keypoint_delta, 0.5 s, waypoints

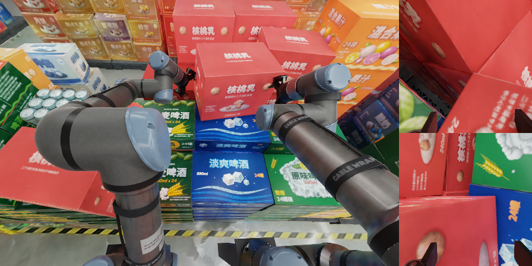R 339 496 535, -7 80 60, 9 60 -79, 87. L -35 595 713, 38 80 46, 51 -60 62, 87. Camera 1671, 2 83 56, 100 -2 0

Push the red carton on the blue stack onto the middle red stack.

R500500500500500500500500500 L496500500499500499500500499
